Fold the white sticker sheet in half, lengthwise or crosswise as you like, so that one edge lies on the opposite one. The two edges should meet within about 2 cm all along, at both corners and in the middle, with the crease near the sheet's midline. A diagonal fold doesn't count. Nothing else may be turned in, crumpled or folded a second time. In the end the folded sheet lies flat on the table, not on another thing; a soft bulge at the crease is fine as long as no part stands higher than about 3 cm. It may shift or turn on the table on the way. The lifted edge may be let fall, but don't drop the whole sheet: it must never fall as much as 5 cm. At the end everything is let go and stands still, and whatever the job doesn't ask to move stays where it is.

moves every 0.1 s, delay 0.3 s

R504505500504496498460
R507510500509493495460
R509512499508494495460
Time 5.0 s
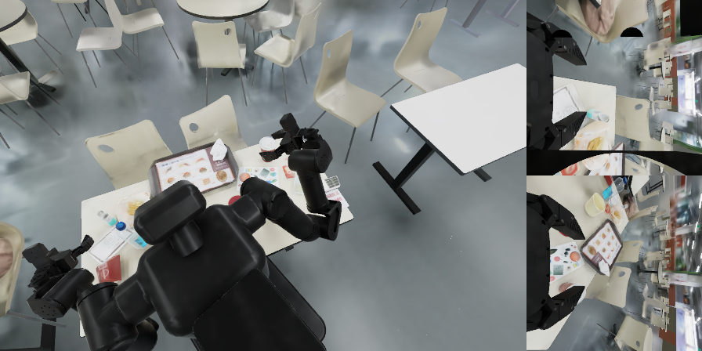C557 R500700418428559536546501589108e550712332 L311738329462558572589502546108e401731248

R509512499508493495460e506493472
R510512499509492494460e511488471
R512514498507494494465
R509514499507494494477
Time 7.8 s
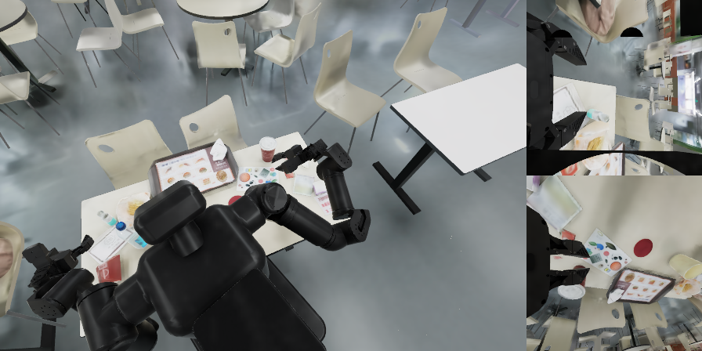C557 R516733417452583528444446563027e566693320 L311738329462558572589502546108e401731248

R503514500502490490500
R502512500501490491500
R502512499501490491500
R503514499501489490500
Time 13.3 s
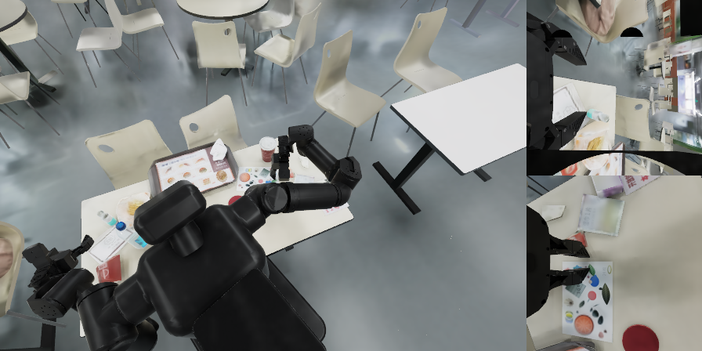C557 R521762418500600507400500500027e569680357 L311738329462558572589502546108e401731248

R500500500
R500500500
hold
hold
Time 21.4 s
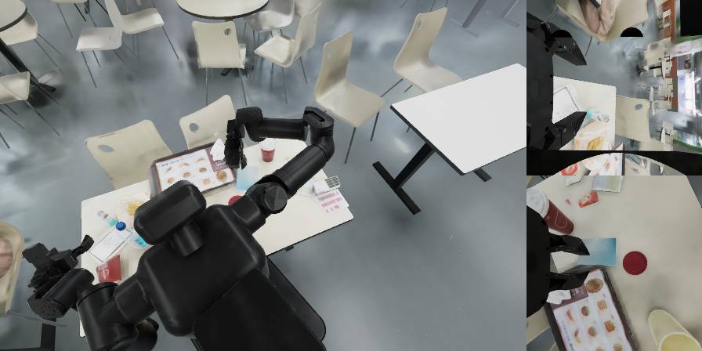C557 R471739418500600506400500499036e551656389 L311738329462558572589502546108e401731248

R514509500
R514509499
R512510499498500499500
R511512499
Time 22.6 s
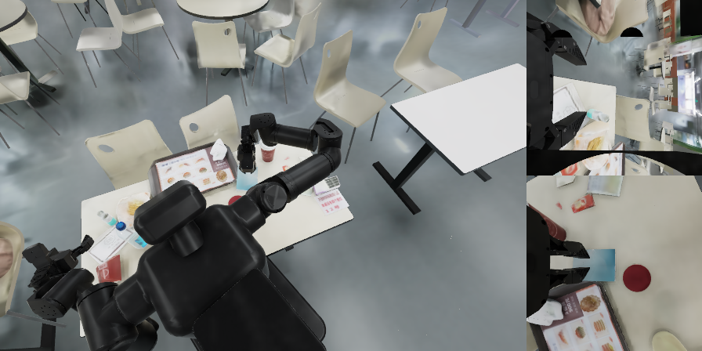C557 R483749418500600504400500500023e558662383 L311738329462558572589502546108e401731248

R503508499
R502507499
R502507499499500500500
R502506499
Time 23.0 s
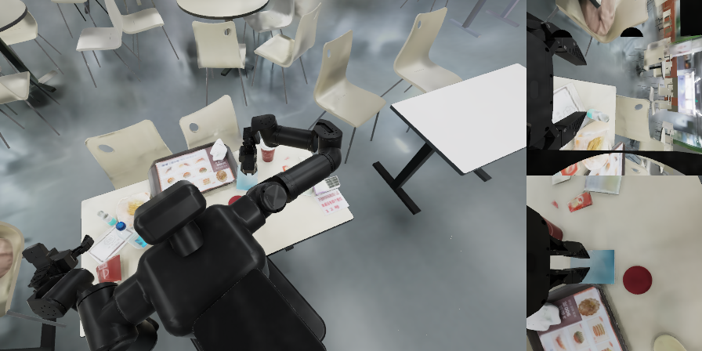C557 R484752418500600503400500501023e558662383 L311738329462558572589502546108e401731248

R502506499
R501505499
R502505500
R502504500
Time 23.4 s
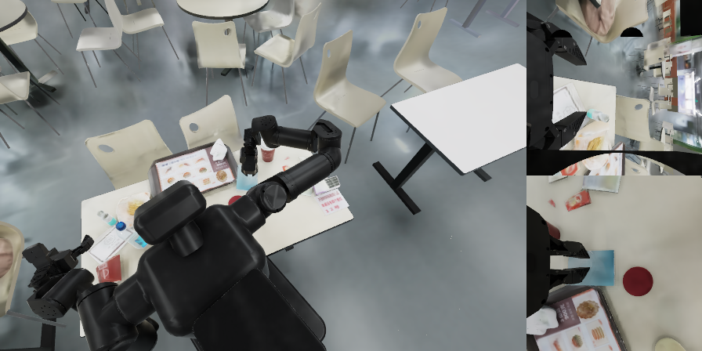C557 R485754418499600502400499501023e558662383 L311738329462558572589502546108e401731248

R501504499499500499500
R501504499
R501504499
R501504499
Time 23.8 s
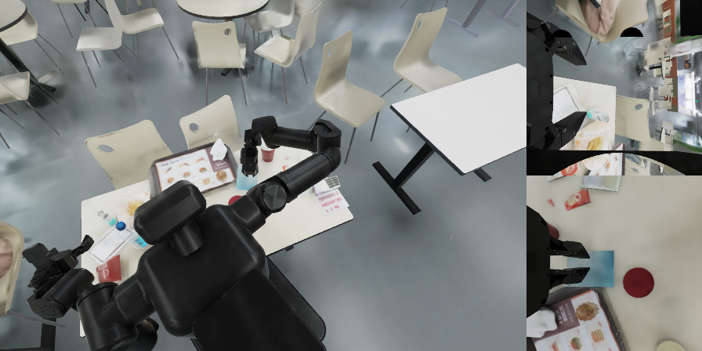C557 R485756418500600502400500501023e557662383 L311738329462558572589502546108e401731248

R501504499
R501503500
R501503500
R501504500
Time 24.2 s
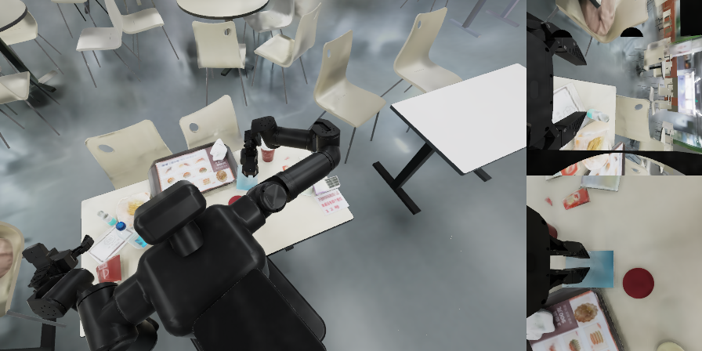C557 R485757418500600501400500501023e557662384 L311738329462558572589502546108e401731248

R502504499
R502504499
R501504499499500500500
R501503499
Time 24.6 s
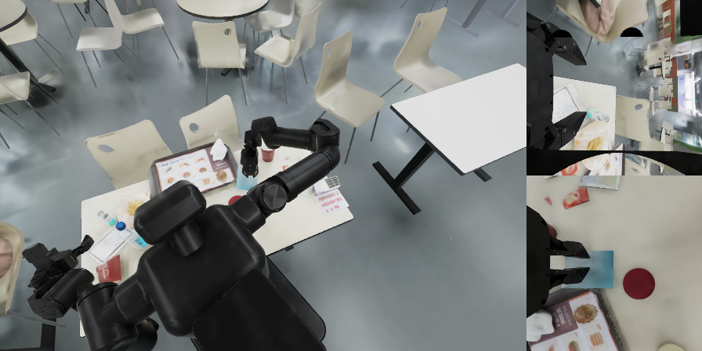C557 R486758418500600501400500501023e557662384 L311738329462558572589502546108e401731248

hold
hold
hold
hold
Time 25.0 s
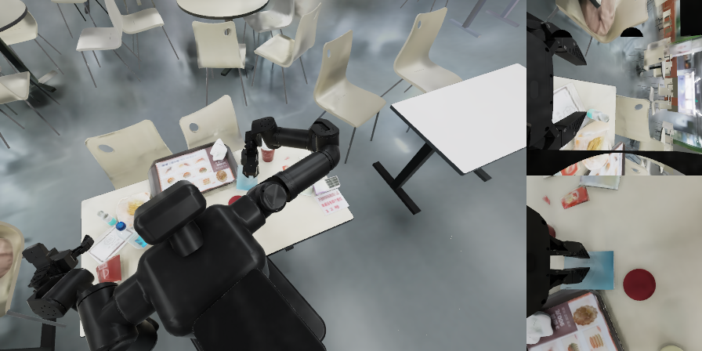C557 R486758418500600501400500501023e557662384 L311738329462558572589502546108e401731248

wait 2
R500501500
R500502500
R500502500
R500503501
R500503501
R501503501
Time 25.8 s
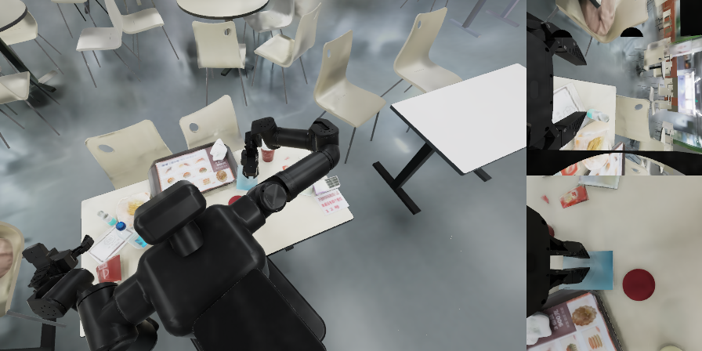C557 R486759418500600500400500501023e556661384 L311738329462558572589502546108e401731248

R501502501
R501502501
R500502501
R500503501
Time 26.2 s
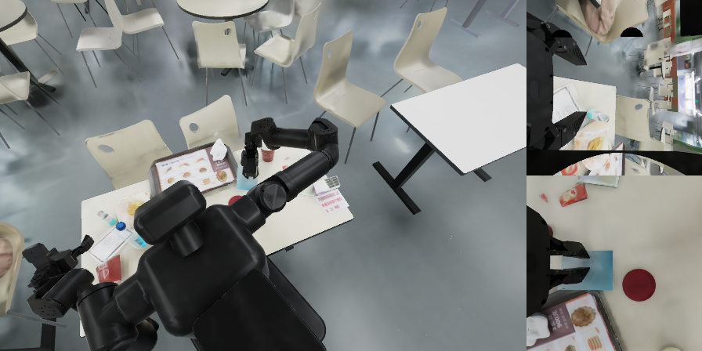C557 R486760418500600500400500501023e556661385 L311738329462558572589502546108e401731248

R500503501
R501503500
R501502501
R501502501
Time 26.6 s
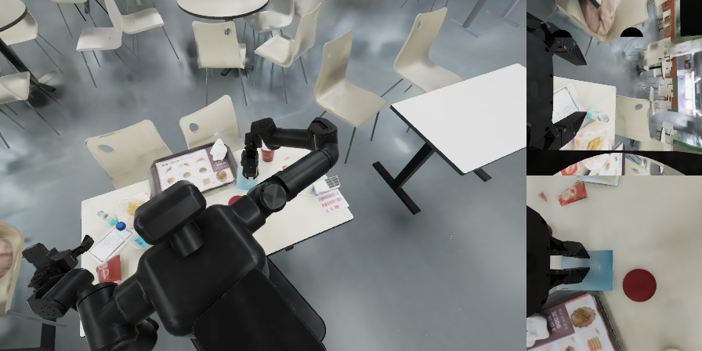C557 R486761418500600500400500501023e556661385 L311738329462558572589502546108e401731248

R500502501
R500503500
R500500500
R500500500
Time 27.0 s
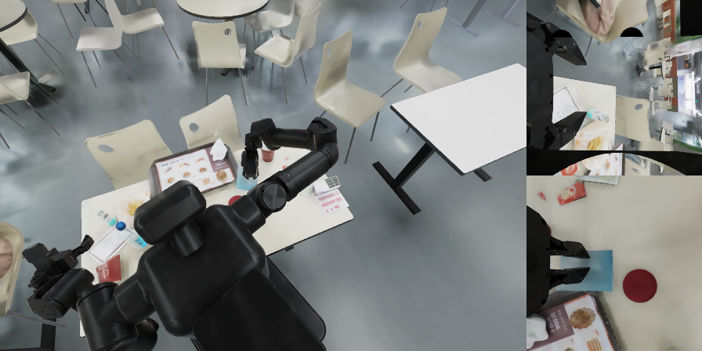C557 R486761418500600500400500501023e555661385 L311738329462558572589502546108e401731248

R500499500
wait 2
R501500500
R503500500
R505500501
R505500501
R504500501
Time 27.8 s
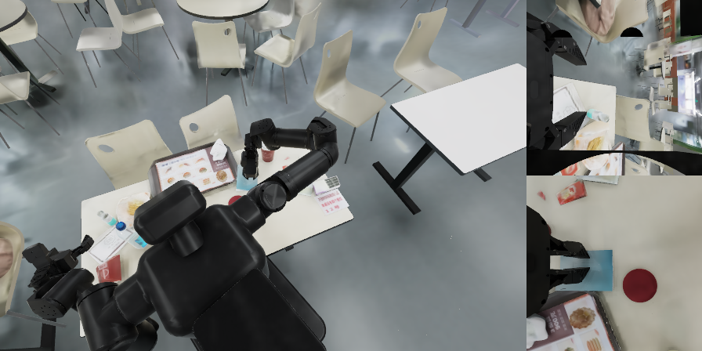C557 R486761418500600500400500501023e555661385 L311738329462558572589502546108e401731248

R504500501
R504500501
R503500501
R503500501
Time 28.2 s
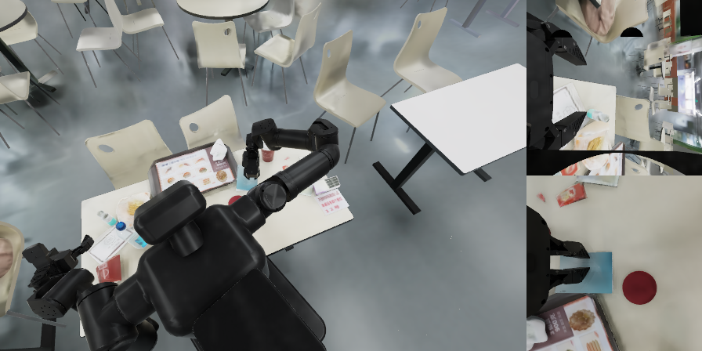C557 R487762418500600500400500501023e556662384 L311738329462558572589502546108e401731248

R504500501
R504501502
R503501502
R502500501
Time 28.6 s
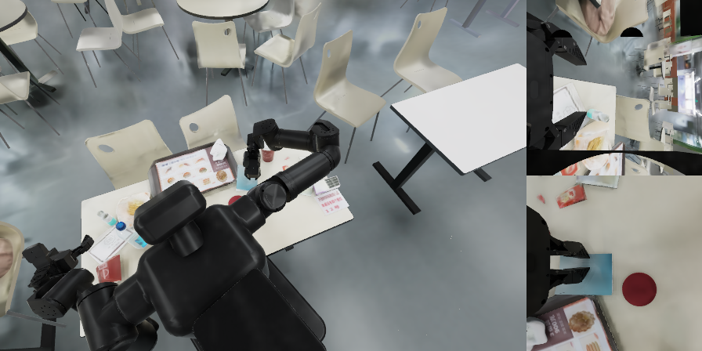C557 R488762418500600500400500501023e557662383 L311738329462558572589502546108e401731248

R503500501
R504500501
R503500501
R503501501
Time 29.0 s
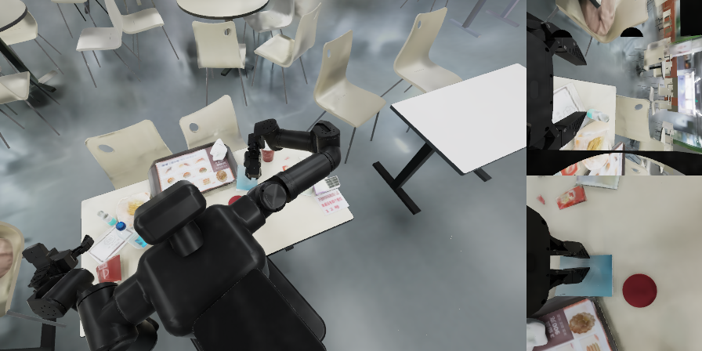C557 R489762418500600500400500501023e558663383 L311738329462558572589502546108e401731248

R504502501
R503501501
R502501501
R502501501
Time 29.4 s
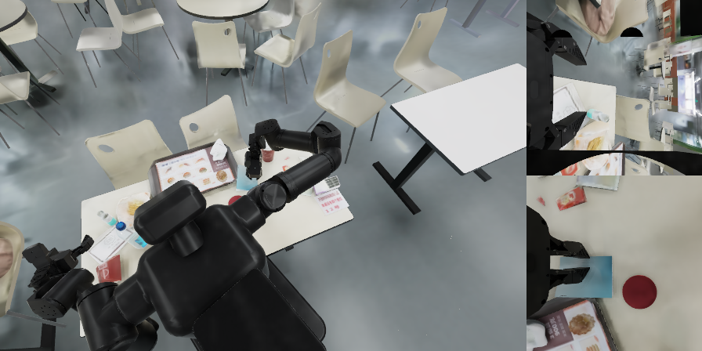C557 R490762418500600500400500501023e558663382 L311738329462558572589502546108e401731248

R502501501
R500500500
hold
hold
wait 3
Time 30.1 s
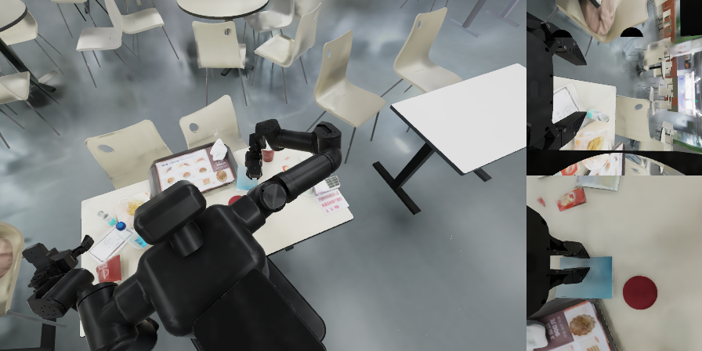C557 R490762418500600501400500501023e558663382 L311738329462558572589502546108e401731248

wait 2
R501500500
R502500500
R503500500
R504501500
R504501500
R504501501
R504501501
R504501501
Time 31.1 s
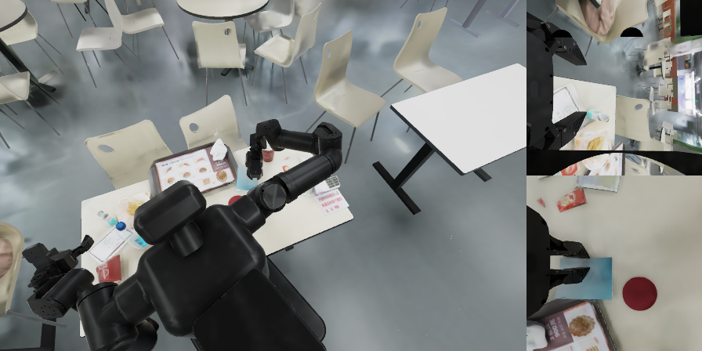C557 R491762418500600501400500501023e559664381 L311738329462558572589502546108e401731248

R504501500
R504501500
R504501500
R505501500
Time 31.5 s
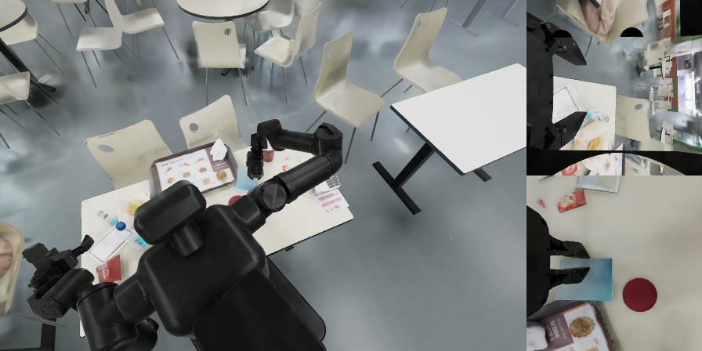C557 R492762418500600501400500501023e559664380 L311738329462558572589502546108e401731248

R505501500
R505501501
R503501501
R502501501
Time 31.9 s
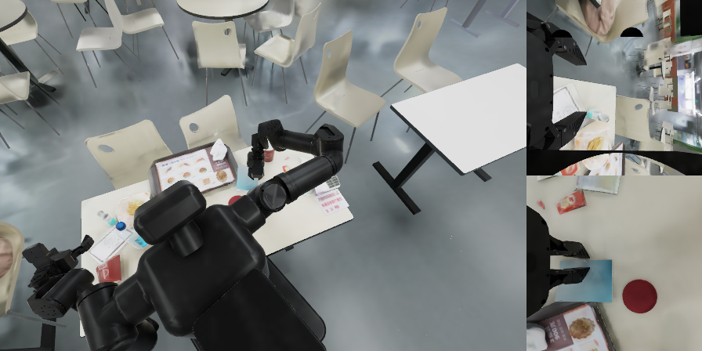C557 R493762418500600501400500501023e560664380 L311738329462558572589502546108e401731248

R502501500
R502501500
R502501500
R500500500
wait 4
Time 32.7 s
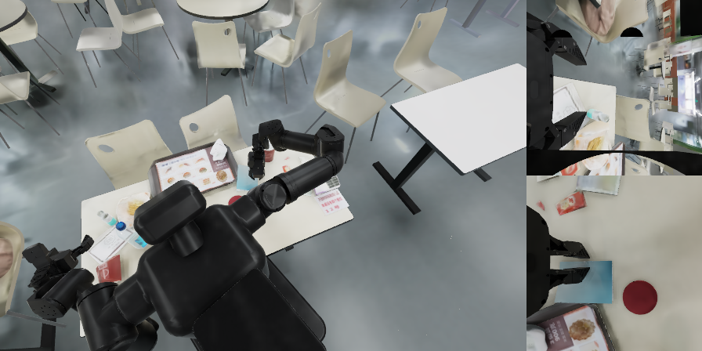C557 R493762418500600501400500501023e560665379 L311738329462558572589502546108e401731248

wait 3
R500499500
R500497500
R500498500500500500477
R499498500500500501477
R498498500500500501485
R498498501
R498498501
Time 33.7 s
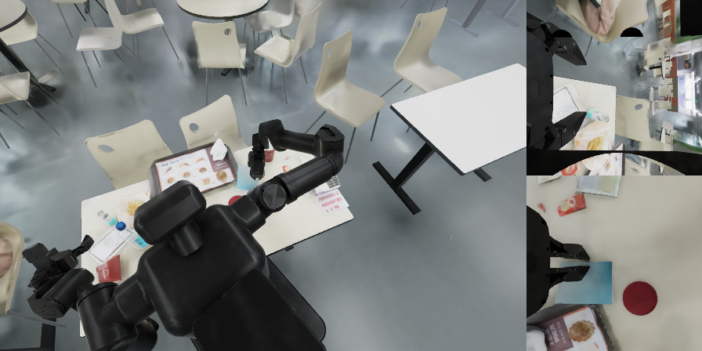C557 R494762418501600500400501501001e560664379 L311738329462558572589502546108e401731248

R498498501
R498499501
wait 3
R488487500500500500522
R476475500500499500522
R475480502501498501519
R482492502501499500508
R486498500
